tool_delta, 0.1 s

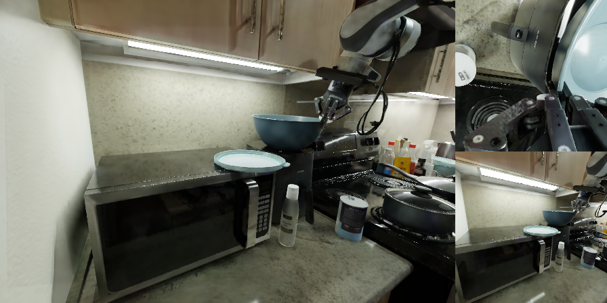R 347 37 669, -20 95 23, -66 -30 69, 8. Camera 440, 1 22 98, 100 -3 0

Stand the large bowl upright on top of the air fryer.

R501498499501500500540
